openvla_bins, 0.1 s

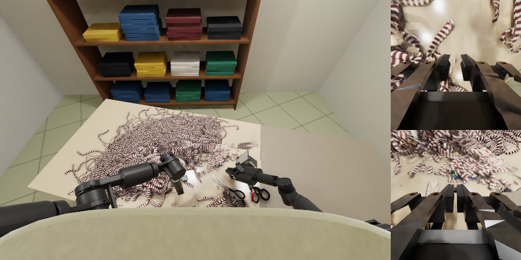R 198 240 993, -50 6 86, 70 -55 45, 5. L -82 324 934, 9 63 78, 29 73 -62, 21. Base. Camera 980, -2 -64 -77

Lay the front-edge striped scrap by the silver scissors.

131 127 130 129 130 130 3 128 129 129 128 125 128 73 128 128 128
